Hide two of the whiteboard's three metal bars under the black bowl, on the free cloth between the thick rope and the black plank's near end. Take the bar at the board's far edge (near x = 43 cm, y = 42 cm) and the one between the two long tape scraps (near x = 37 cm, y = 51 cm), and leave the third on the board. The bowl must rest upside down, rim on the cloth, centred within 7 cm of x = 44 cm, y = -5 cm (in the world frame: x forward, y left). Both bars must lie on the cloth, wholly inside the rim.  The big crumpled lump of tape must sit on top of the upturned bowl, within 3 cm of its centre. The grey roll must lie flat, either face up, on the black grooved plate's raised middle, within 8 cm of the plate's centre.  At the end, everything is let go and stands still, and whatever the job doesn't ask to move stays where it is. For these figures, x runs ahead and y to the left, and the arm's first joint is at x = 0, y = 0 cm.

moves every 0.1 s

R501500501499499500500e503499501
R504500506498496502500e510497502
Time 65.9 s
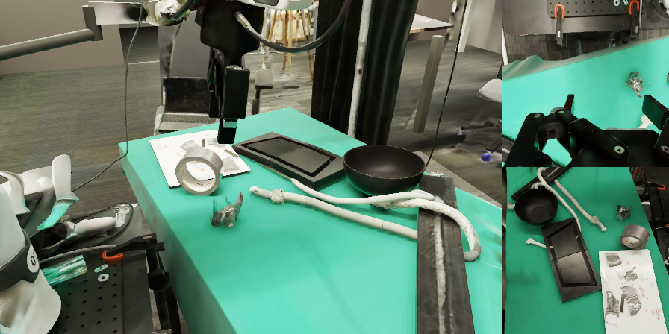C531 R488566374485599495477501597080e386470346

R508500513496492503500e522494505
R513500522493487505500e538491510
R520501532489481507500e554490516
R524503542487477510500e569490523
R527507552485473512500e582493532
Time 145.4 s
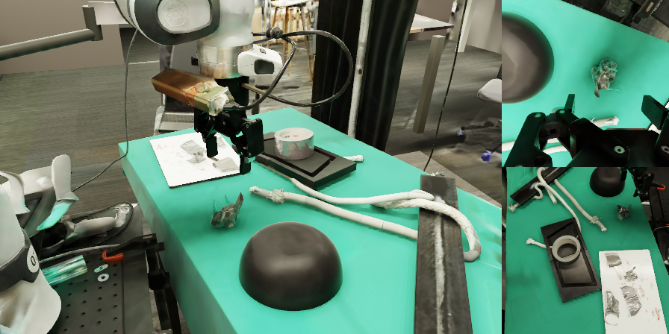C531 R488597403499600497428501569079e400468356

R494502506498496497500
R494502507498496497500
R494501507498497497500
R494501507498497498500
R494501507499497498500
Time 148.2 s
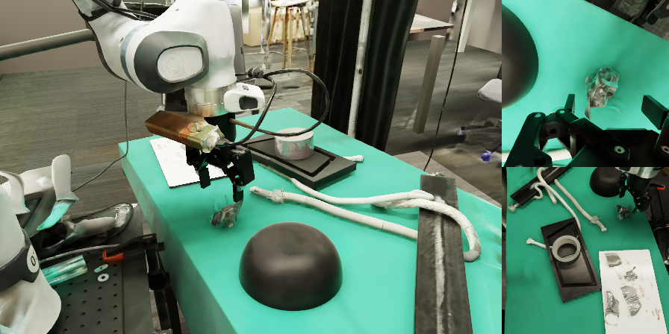C531 R485615405505600494423508564079e413468361

R503526501
R502519501
R502517501
R502516501
R503513501
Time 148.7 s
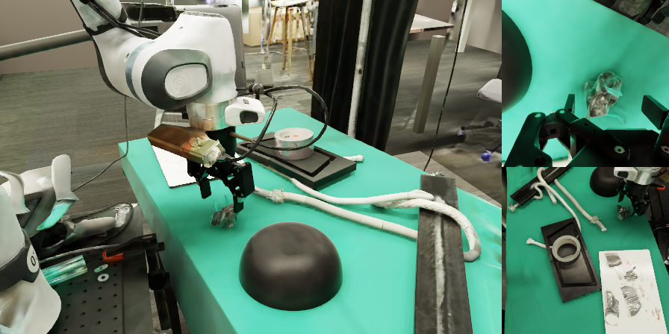C531 R485621405505600494423507564079e420469362

R503514501
R503514501
R504512500
R504513500
R504513500
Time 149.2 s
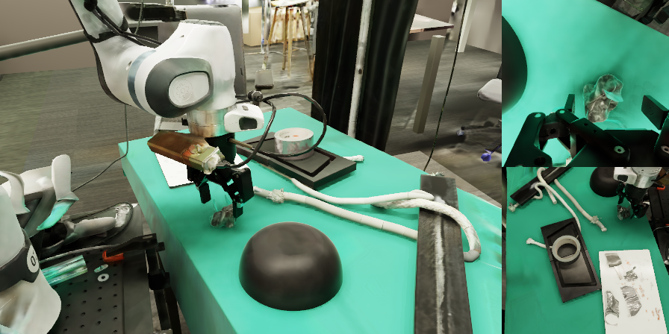C531 R485624405505600494423508564079e424470363

R505511500
R505509500
R505507500
R506505500
R506505500
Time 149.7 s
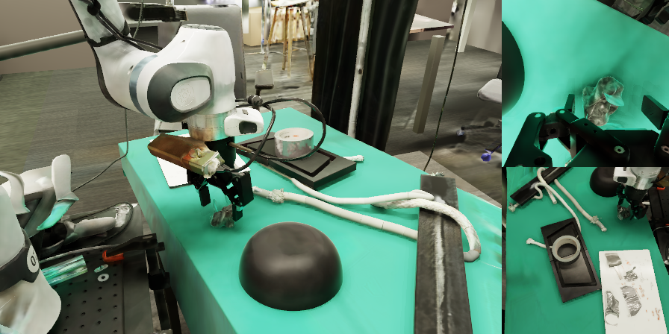C531 R485625405504600494423507564079e426471363

R506504500
R504504501
R502503501
hold
hold
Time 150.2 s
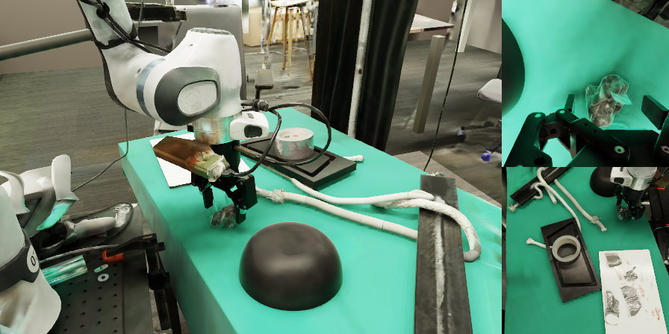C531 R486627405503600495424506565079e429472363

hold
R499498499
R499498499
R499498499
R499498499
R499498499
R499498499
R499498499
R499498499500500500460
R499498499500500500460
R499499499500500500460
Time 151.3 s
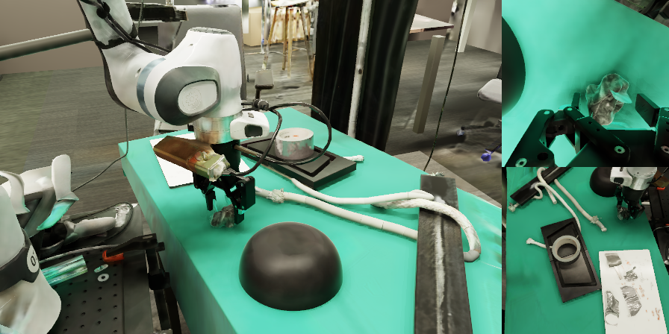C531 R486626405503600495424506565062e429471363

R498499499500500500460
R498500499500500500460
R498500499500500500460
R497501499500500501461
R497501500500500501462
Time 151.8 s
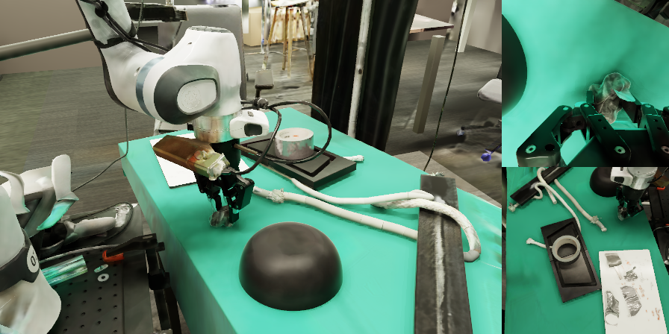C531 R486626405504600495424506564038e428471363

R498501500500500501462
R498501500500500501462
R498491500
R498480500
R502465496
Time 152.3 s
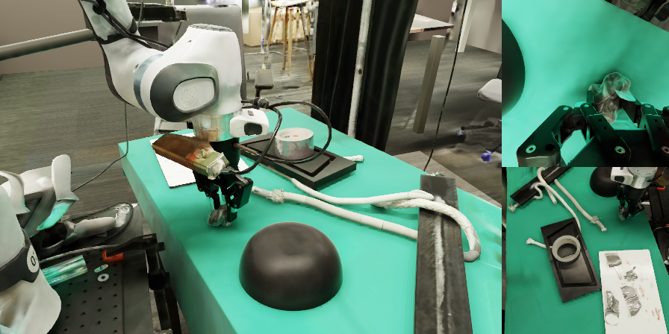C531 R485625405502600495424505565038e427471363

R507451492
R513448486
R517449482
R520455477
R523461474
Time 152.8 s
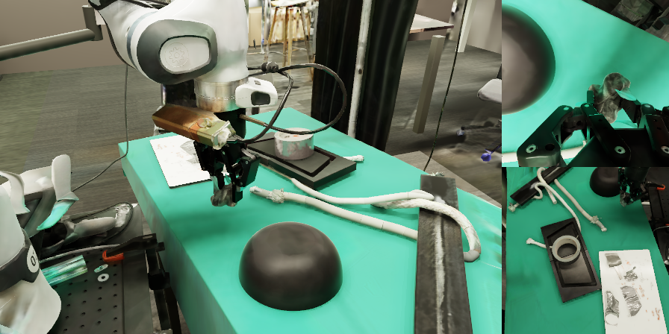C531 R489609399503600494424506564037e409468359

R526467472
R528471471
R531475470
R533477468
R534481467
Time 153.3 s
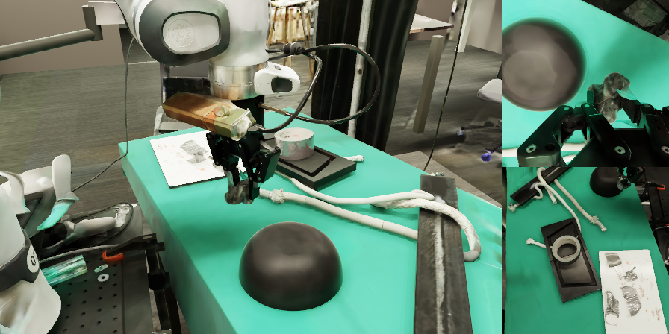C531 R497600388503600495424505565037e404468356

R535483465
R535487465
R534490465
R532495468
R531499471
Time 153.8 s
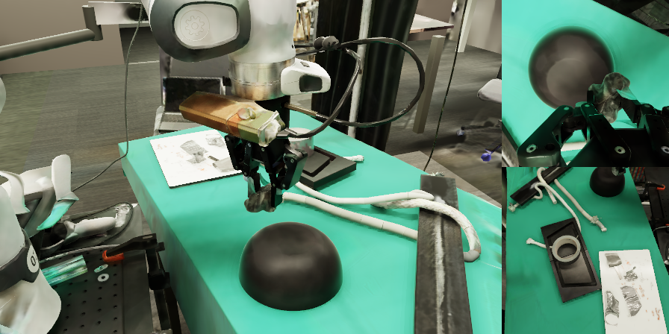C531 R505596377504600497424505565037e406468355

R529503474
R528506476
R525510480
R523513483
R521511488
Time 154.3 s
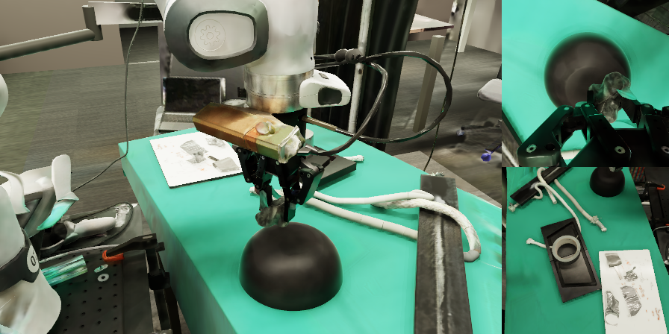C531 R509598371502600496424504565036e411468354

R519512491
R518511492
R517510493
R517510492
R516511492
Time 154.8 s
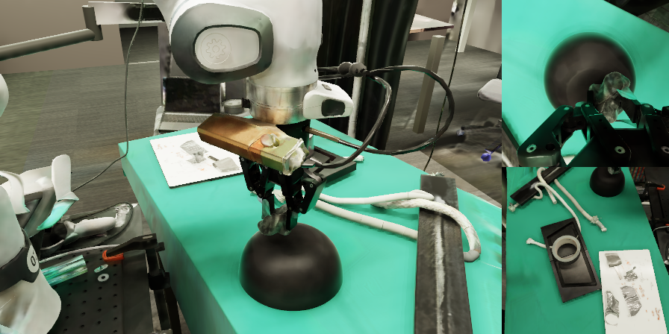C531 R510602370502600496424504565036e414468354

R516509492
R515509492
R515509493
R515507493
R515506493
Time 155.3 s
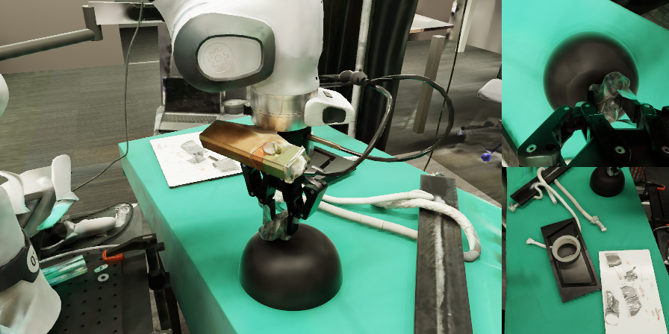C531 R511604370501600496424503564036e417468354

R514504493
R514503493498500498490
R514502493498501498490
R514502493498501498490
R512503494
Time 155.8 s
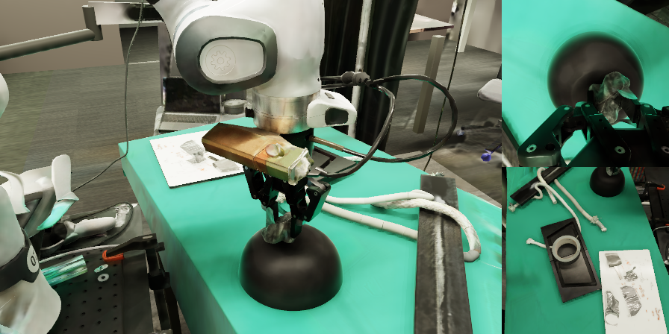C531 R512604369503600495423505564036e418468354

R509502497
R506502499
R503501501
hold
hold
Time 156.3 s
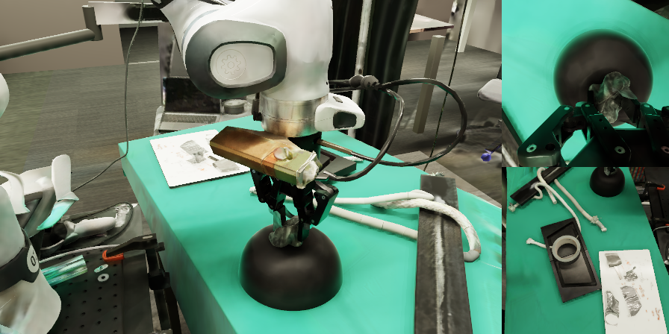C531 R515605368503600495424506565036e420469354

R498498500
R498498500
R498498500
R498498500
R498498500
R498498500
R498498500
R498499500500499500540
R498499500500499500540
R498499500500499500540
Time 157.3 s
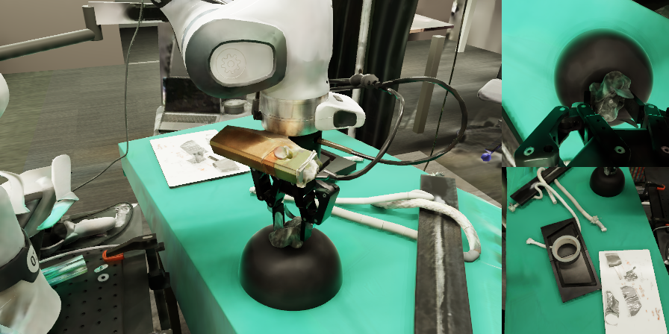C531 R515605368503600495424506565048e420469354

R497500500500499500537
R497490501500499500528
R496479502500499501519
R496459503500499501510
R496442505
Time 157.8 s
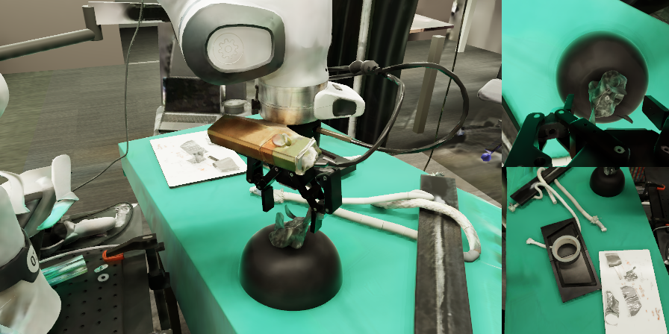C531 R514599368503600493424507565080e415468354

R497428507
R497421508
R497442508
R498466507
R499489506503500502500
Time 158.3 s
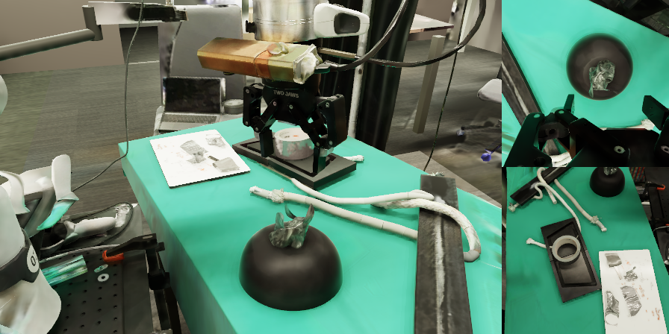C531 R513577369505600492424509565080e400468353

R500501505503500503500
R502503504503500502500
R503502504
R504501503
R503500502
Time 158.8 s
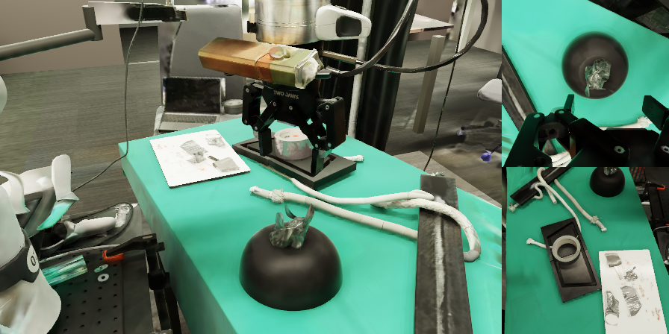C531 R513578370503600495424506565080e401468353

R502499501
hold
hold
hold
hold
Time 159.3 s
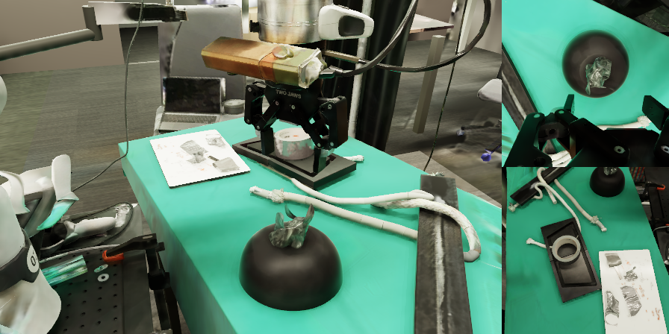C531 R514577370503600495424506565080e402468353

hold
hold
hold
hold
hold
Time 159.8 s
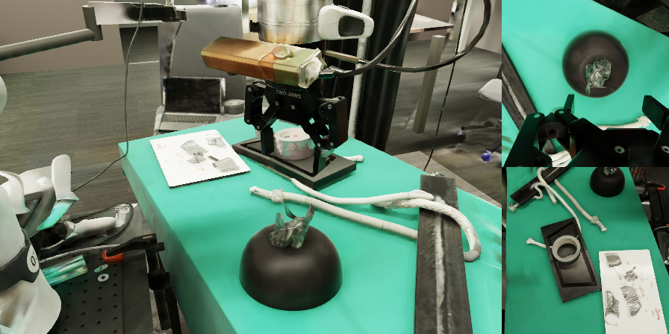C531 R514577370503600495424506565080e402468353

hold
hold
hold
hold
hold
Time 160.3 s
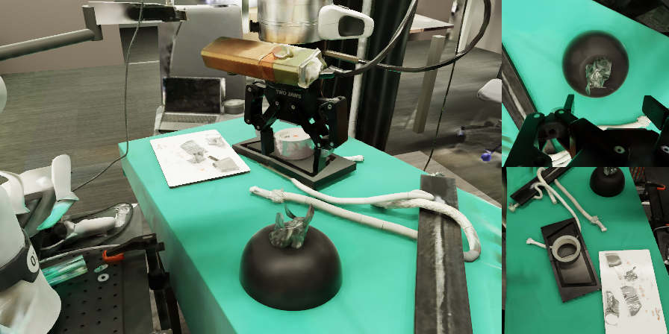C531 R514577370503600495424506565080e402468353

done
